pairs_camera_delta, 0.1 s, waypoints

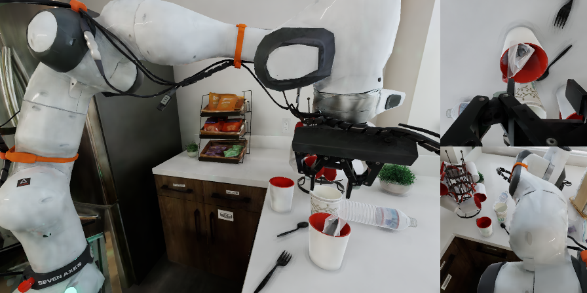R 235 92 384, 19 86 48, -84 -11 53, 61. Camera 426, -5 -96 -27

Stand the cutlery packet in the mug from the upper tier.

position x=-2 y=+17 z=-29 rotation rx=+1.9 ry=-8.4 rz=-7.1 grip=+1
